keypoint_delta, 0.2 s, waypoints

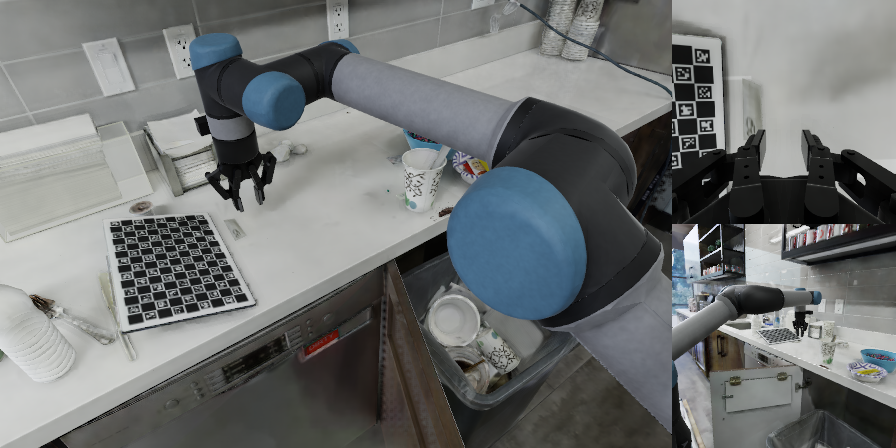R -195 452 627, -2 100 6, 85 -1 52, 33. Camera 524, -3 64 77, 100 5 0

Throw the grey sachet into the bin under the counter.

R473510471499500495505500501
